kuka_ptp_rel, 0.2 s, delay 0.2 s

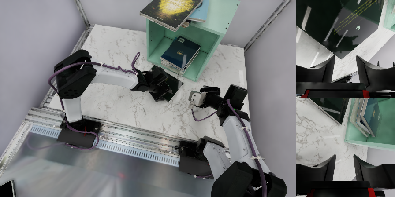R joints -10 54 23 -14 -40 -98, 281 -269 107, 64 54 -54, 65 -1 76, 45. L joints -55 112 66 -9 -4 -95, 258 -98 36, 38 -43 -82, 55 -61 58, 54. Camera -93 -68 717, 41 9 -91, 21 -98 0

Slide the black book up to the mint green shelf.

R: GRIP(44.1)
L: PTP_REL {A1 0.11, A2 -0.22, A3 0.21, A4 -0.34, A5 0.10, A6 0.04}
L: GRIP(54.6)
